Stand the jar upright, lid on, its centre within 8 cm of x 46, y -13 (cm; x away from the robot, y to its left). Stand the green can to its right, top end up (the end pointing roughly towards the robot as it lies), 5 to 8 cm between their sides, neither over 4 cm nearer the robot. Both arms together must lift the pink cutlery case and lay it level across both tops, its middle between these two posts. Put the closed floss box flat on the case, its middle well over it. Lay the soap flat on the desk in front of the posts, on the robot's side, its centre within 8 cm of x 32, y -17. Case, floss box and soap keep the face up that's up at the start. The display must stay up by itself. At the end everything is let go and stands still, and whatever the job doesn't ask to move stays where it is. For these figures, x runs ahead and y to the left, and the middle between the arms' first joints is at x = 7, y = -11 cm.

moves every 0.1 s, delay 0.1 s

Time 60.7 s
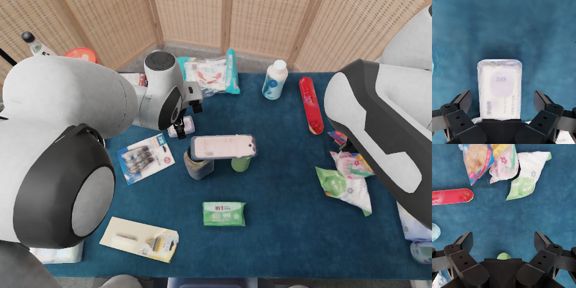C567 R575646316500600500499500400085e556547203 L469707350501600499526499404085e447566267

L502514506
L502515506
L502513506
L502510506
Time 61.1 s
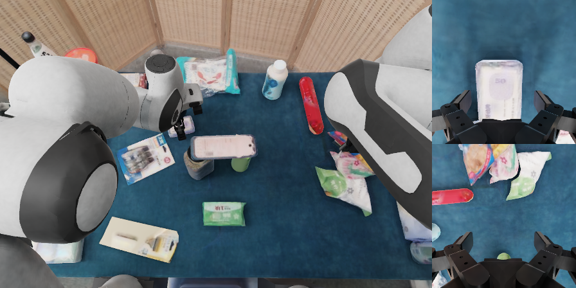C567 R575646316500600500499500400085e556547203 L469709350501600499526499404085e447567268

L502508506
L502506506
L502506506
L502506505
